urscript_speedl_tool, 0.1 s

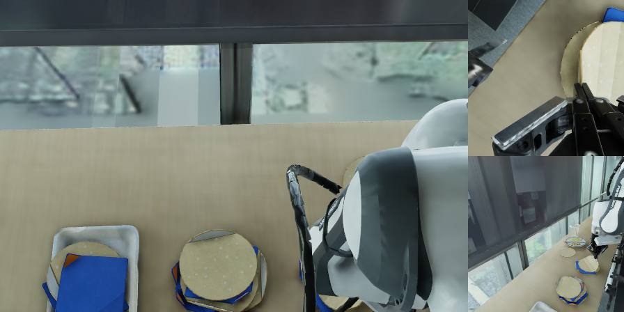R 234 1148 479, 1 100 1, -71 0 71, 3. Camera 1211, 0 85 53, 100 0 0

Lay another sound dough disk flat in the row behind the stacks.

speedl(in_tool([0.000, -0.003, 0.005, 0.00, 0.00, 0.00]), a=5)
rq_move(246)
